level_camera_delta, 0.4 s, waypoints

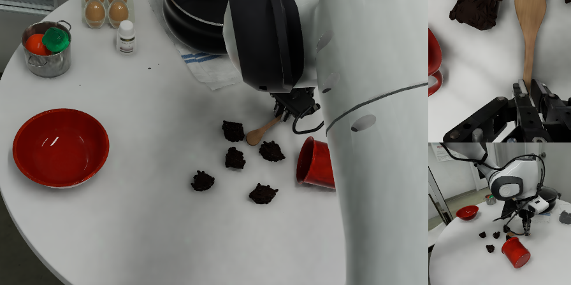R 269 849 681, -1 100 0, -68 -1 74, 9. Camera 862, 12 81 57, 99 -15 0

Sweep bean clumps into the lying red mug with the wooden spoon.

R522487472501501498491
